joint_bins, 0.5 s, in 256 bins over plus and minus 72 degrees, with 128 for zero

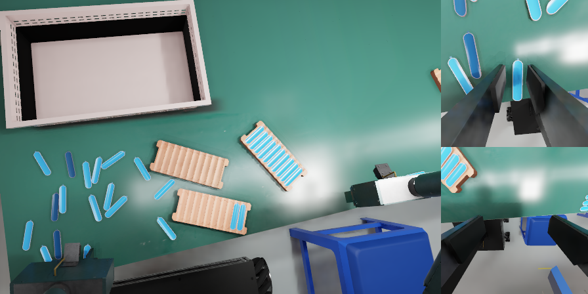R joints -71 72 100 -112 16 134 -4, 421 -426 116, -2 -2 -100, -1 -100 2, 80. L joints -95 -84 148 -117 5 106 -50, 385 196 27, 27 -3 -96, -12 -99 0, 25. Camera 444 3 797, 17 -17 -97, -15 -98 15

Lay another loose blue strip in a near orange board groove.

128 128 128 128 128 128 128 255 130 127 127 128 131 126 130 74
